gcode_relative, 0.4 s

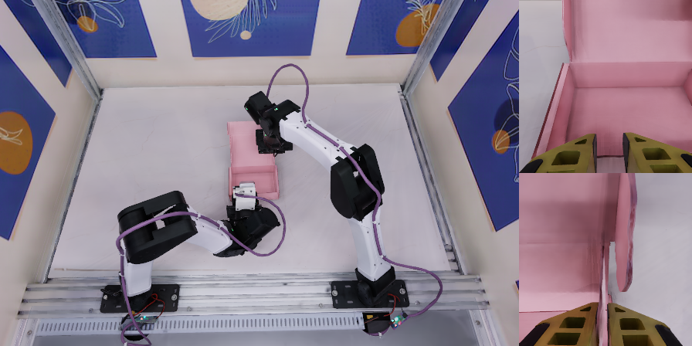R 413 -62 103, 33 -3 -94, 1 -100 4, 7. L 288 28 50, 94 3 -33, 4 -100 0, 20. Camera -179 -11 955, 51 -1 -86, -2 -100 0

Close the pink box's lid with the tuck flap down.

T1 G91 G1 X1.2 Y1.1 Z0.3 A0.3 B-0.4 C-0.2 S0.0
T2 G91 G1 X0.0 Y0.0 Z0.0 A0.0 B0.0 C0.0 S20.4
